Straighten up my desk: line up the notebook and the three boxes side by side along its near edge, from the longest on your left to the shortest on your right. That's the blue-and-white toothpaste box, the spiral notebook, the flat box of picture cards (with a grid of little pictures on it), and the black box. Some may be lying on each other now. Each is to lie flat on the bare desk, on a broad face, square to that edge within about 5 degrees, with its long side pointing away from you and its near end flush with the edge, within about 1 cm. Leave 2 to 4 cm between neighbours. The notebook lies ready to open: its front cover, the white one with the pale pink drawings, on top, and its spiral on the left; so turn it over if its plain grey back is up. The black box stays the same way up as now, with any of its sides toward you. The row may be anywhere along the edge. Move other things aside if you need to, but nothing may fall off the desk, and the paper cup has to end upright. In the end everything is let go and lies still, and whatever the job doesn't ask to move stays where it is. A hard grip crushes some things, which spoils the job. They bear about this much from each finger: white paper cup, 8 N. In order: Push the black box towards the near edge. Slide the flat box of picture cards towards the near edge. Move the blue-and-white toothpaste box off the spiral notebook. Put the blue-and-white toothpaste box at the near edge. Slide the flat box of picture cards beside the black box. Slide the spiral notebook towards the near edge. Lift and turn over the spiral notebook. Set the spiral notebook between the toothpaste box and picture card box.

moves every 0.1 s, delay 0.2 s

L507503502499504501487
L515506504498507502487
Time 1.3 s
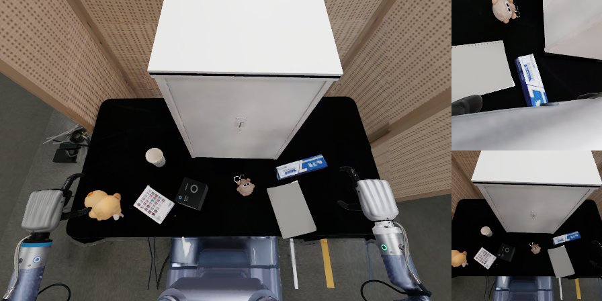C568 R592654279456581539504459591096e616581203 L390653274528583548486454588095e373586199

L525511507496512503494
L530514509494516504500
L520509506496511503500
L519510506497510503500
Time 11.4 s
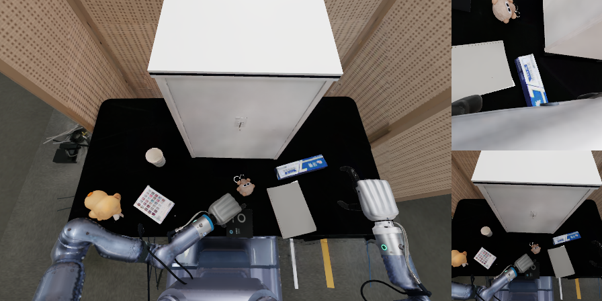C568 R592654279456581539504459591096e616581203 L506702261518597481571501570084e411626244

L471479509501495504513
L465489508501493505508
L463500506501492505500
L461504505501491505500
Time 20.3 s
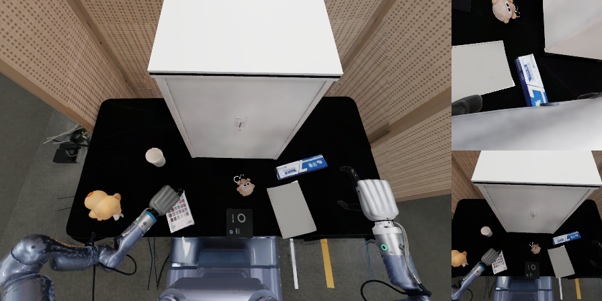C568 R592654279456581539504459591096e616581203 L438719279479596516563501577091e394619234

hold
R499507507497499497491 L497493502
R498513513494498494491 L494486504
R496520520492496493500 L493477508501503500500
R495525523491496492500 L495472511502505501500
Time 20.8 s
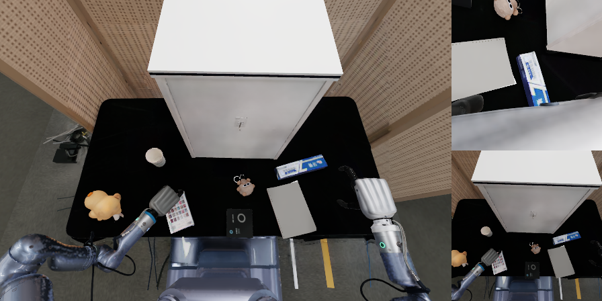C568 R592657281459585535501462593088e615580206 L438718278479597514564503577091e393616235

R497522521492497492500 L498475510503504501500
R495522520492497493500 L501480508503507502500
R497526521492496492500 L502483507502511503500
R495527521492496493500 L502483508502512503500
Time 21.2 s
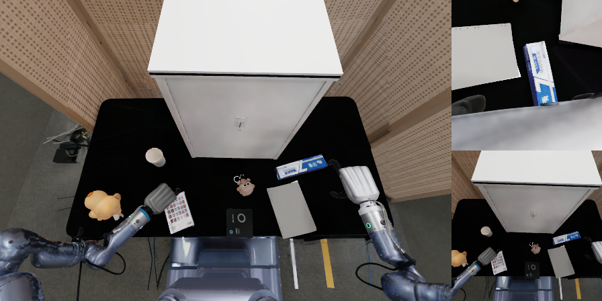C568 R591666290469592522493474596088e614581215 L437710279478596515570504571091e391608238

R496527521491496492500 L503485508503512503500
R495528522491496492500 L504486507503512503500
R495526522492497492500 L504487507502512503500
R495527522491497492500 L503486508502512503500
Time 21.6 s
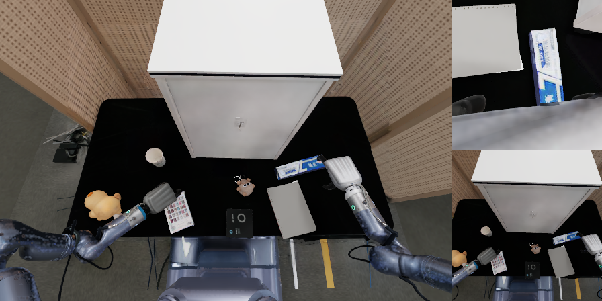C568 R589676297478597511486486598088e611583224 L438706279477595519580508560091e391601242

R495528522491496492500 L504486508503513503500
R496527520491496492500 L505487507503512502500
R496529519491497493500 L505487506502512502500
R496530520492497493500 L505486507502512502500
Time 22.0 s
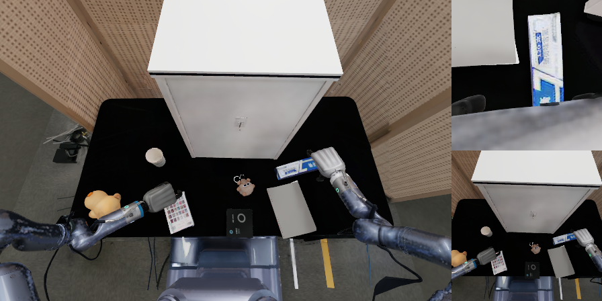C568 R588687306490599498480500598088e606587234 L438703280476594522588512545091e394595246

R496529518492497493500 L505486507502512502500
R497517510495498495500 L505490506502508501500
R498514507497498497500 L506489506503509501500
R500517506497499497500 L507487505502511501500
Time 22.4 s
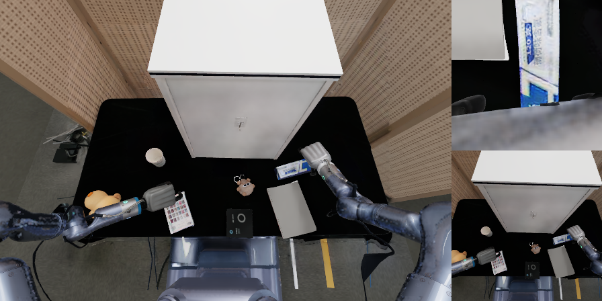C568 R586698313500599487476512596088e598592244 L439700280475593526594517531091e397589249

R499517506497499497500 L507486506502511501500
R499510504 L506490506502507500500
R500503501 L507489505502510501500
L508487504501513502500
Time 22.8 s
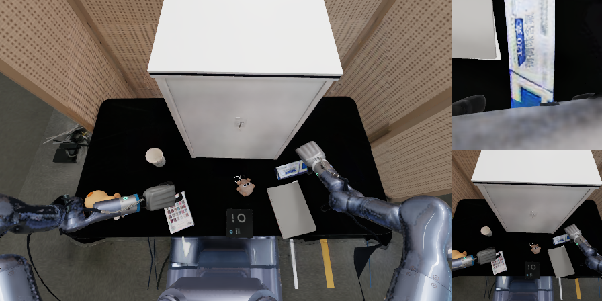C568 R586704316504599483476517596088e594596246 L440697281475592529596520518091e401585252

L508486505501512501500
L508488505501512501500
L508488504501513501500
L509488503502512501500
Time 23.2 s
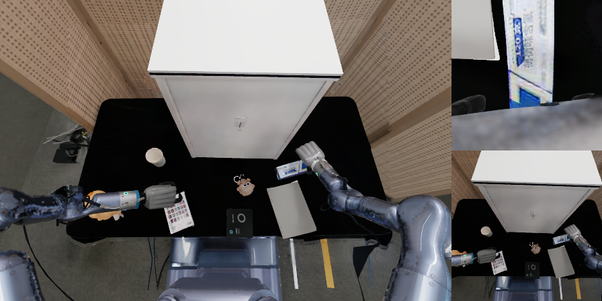C568 R586704316504599483476517595088e594596247 L440695281475591532597525505091e405582254

L508490502501511500500
L508491502500511500500
L508493502501507500500
L508494500501503498500
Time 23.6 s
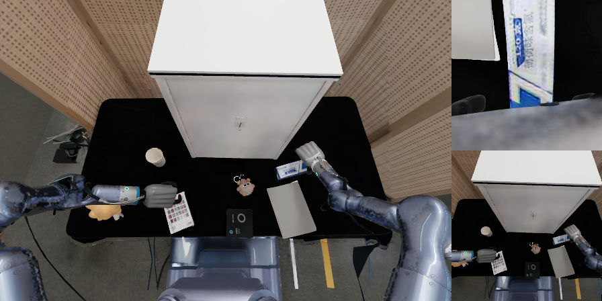C568 R586705316504599483476517595088e594596247 L441692282477590536595529488091e409580256

L505495501
L505495502
L505496501
L506496500
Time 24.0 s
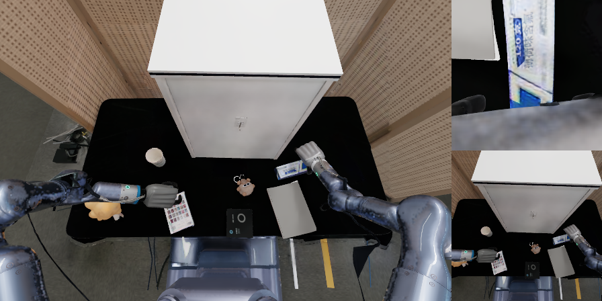C568 R586704316504599483476517595088e594596247 L442692282478590537595529486091e410579256

L504497501
L502498501
hold
hold
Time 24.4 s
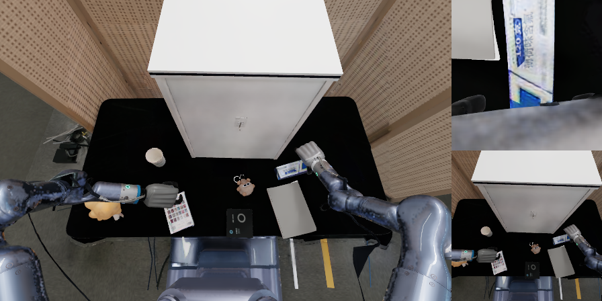C568 R586704316504599483476517595088e594597247 L443691282479590538595528486091e410579256

hold
R500508500
R500515500
R500519499
R500516500
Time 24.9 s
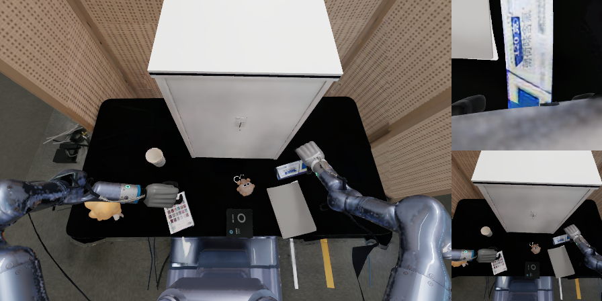C568 R586706316504599484476517596088e594598247 L443691282480590538595527486091e410579256

R500513500
R499509500
R500508500
R500507500
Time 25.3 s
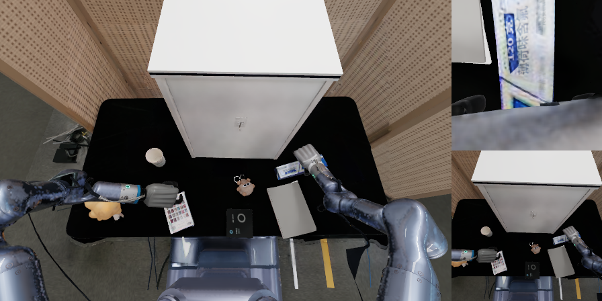C568 R586712316504599483476517595088e592604246 L443691282480590538595527486091e410579256

R500508499
R500508500
R500508500
R500505500
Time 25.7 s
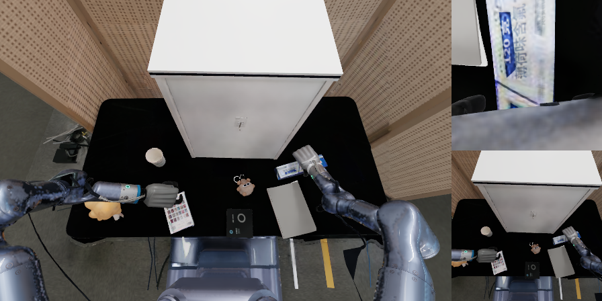C568 R586715316504599483476517595088e591607245 L443691282480590538595527486091e410579256

R500503499500500500491
R500501500500500500491
R500500500500500500481
R500500500500500500481
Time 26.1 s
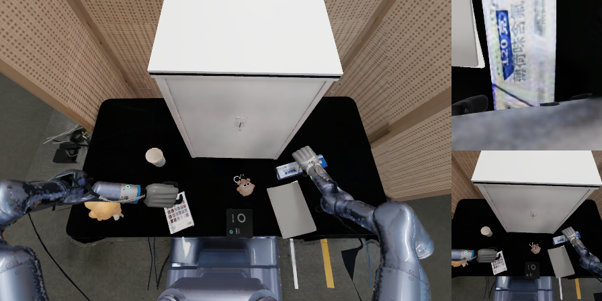C568 R586716316504598483476517595079e591609245 L443691282480590538595527486091e410579256

R500500500500500500481
R500500500500500500481
R500500501500500500481
R500500501500500500482
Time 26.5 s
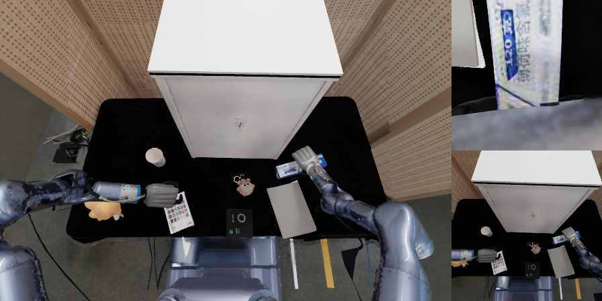C568 R586716316504598483475517595052e591609245 L443691282480590538595527486091e410579256

R500500501500500500491
R500500500500500500491
R500500500500500500491
hold
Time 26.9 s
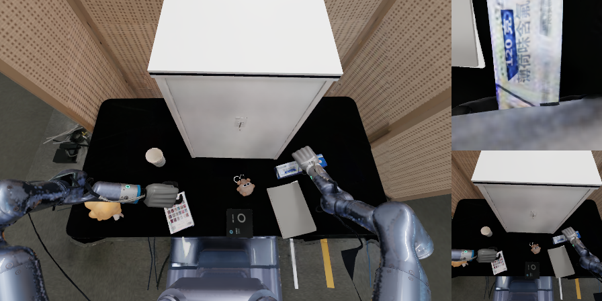C568 R586717316504598483476518595051e591608245 L443691282480590538595527486091e410579256

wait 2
R499488499
R498476498
R489474492501496501490
R481479482500493501490
R477484475499492500490
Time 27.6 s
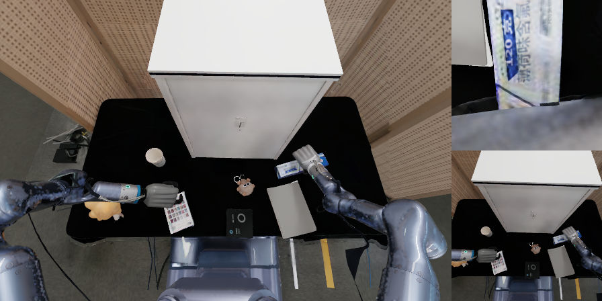C568 R584709315505599484473517595051e593602246 L443691282480590538595527486091e410579256

R478483477500493500490
R477482478500493500490
R478482478500493500490
R486488486500495501490
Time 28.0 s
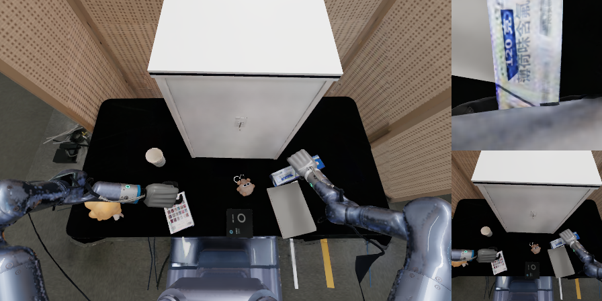C568 R576704306507598484464518591051e596594245 L443691282480590538595527486091e410579256

R485490486500495501490
R480487482500493499490
R474486477499491500490
R484490486500495501490
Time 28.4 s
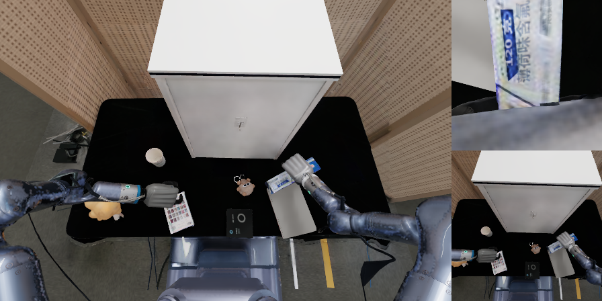C568 R567698297509598485454518587051e597588245 L443691282480590538595527486091e410579256

R484491486500495500490
R478489483500492500490
R472487479500491501490
R484491487500494500490
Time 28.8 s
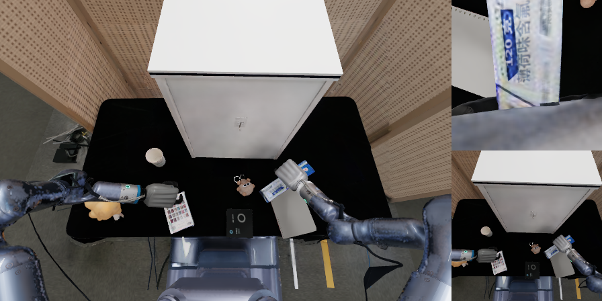C568 R560694292509598485447517583051e597585245 L443691282480590538595527486091e410579256

R481495487500494500490
R474496485500491499490
R465497481499489501490
R479498488499493501490
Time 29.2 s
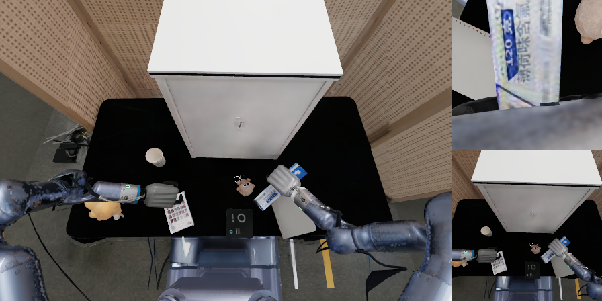C568 R549690285512598487437517576051e595583247 L443691282480590538595527486091e410579256

R478499490500492500490
R471499490500489499490
R462499487499488501490
R478500491499493501490
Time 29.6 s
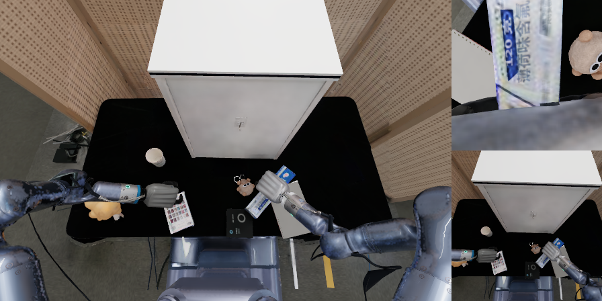C568 R541689281513598489429517568051e592584249 L443691282480590538595527486091e410579256

R476500495499492500490
R469500497500489500490
R461499497500487500490
R477500498500492500490
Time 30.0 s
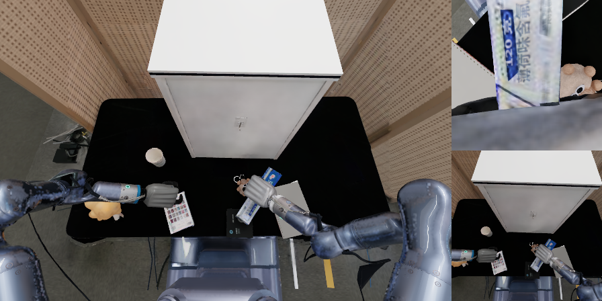C568 R529689278514598489421518558051e587585253 L443691282480590538595527486091e410579256

R476500503500492500490
R471501506500489500490
R462499507500487501490
R476500504501491500490
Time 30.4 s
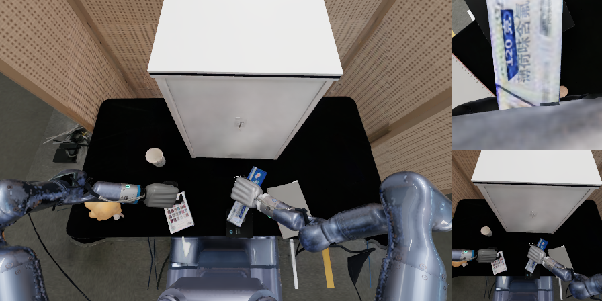C568 R518690278515598491413518547051e581585257 L443691282480590538595527486091e410579256

R477502506501491500490
R471505509500490500490
R464504512501488500490
R477503507500492499490
